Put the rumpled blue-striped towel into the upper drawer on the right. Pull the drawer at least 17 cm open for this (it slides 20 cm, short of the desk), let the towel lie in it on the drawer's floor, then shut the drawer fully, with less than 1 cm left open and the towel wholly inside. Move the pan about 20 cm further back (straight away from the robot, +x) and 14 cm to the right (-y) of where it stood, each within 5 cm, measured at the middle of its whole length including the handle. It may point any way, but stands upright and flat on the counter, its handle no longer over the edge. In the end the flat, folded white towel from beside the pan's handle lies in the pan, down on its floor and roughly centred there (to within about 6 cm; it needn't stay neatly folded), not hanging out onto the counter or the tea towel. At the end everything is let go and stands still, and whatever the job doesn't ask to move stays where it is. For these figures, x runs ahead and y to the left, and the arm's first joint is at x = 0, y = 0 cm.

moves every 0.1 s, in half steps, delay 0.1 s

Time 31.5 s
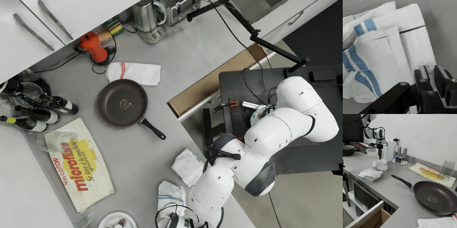C579 R499784160494599514469512406015e559662240

R659360642496496488486
R679378647496496485490
R677382648496496485490
R652372643493498491490
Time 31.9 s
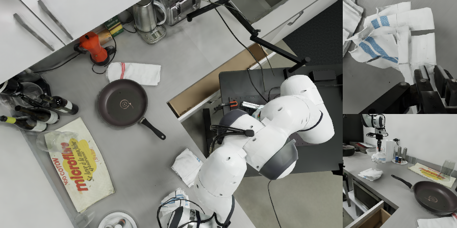C579 R507761170497600507470506405015e560635256

R619354633489500496490
R588364616490500500490
R570384603494500502490
R554430579
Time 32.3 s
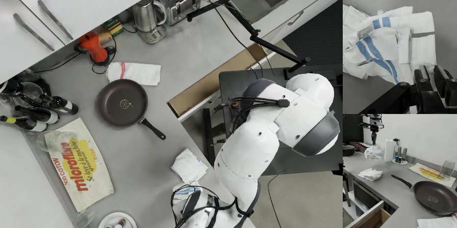C579 R521742182502600500471501404015e571616270

R541464559
R532486541
R526496530
R520496525
